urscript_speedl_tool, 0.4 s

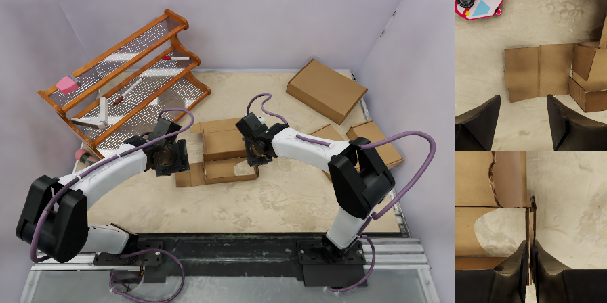R 100 818 410, -5 92 39, 99 -1 14, 8. L -162 797 372, 11 92 39, 98 -17 12, 56. Camera 861, 0 88 48, 100 -1 0

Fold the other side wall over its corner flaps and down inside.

speedl(in_tool([0.000, 0.000, 0.000, 0.00, 0.00, 0.00]), a=5) # right
rq_move(255) # right
speedl(in_tool([-0.002, 0.126, -0.034, 0.19, 0.02, 0.01]), a=5) # left
rq_move(138) # left
